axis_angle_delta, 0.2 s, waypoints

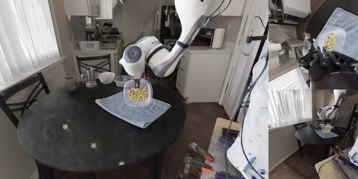R 577 -116 205, 38 -71 -60, -32 51 -80, 16. Camera 139 568 509, 51 -75 -41, -83 -56 0

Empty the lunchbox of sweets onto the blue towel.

position: 0.8 -0.3 1.2; rotation: -0.79 -0.60 -0.15 9.8; gripper: 0.0
